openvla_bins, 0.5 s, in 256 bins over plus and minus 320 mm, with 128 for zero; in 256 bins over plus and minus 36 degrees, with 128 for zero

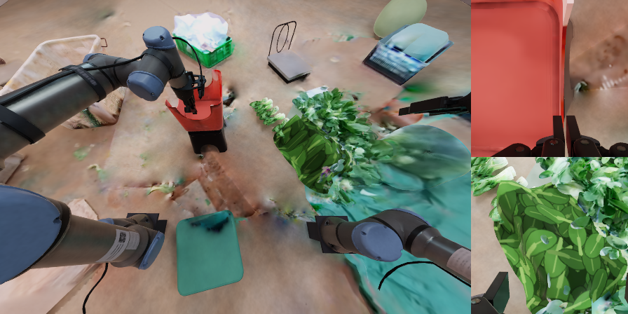R 558 -139 411, 2 -11 99, 100 2 -2, 87. L -204 -227 655, 4 33 94, 5 94 -33, 5. Camera 938, -1 -41 -91

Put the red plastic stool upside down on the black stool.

128 128 128 128 128 128 255 128 129 130 130 130 127 1
